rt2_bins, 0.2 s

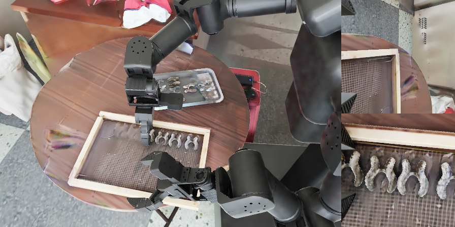R 477 -10 13, 1 0 -100, -1 100 0, 68. L 480 222 133, 80 -14 -59, -17 -99 2, 108. Camera 347 520 846, 5 -61 -79, -100 -8 0

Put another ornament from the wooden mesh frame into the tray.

0 127 128 127 128 128 128 147 128 128 128 128 128 128 0
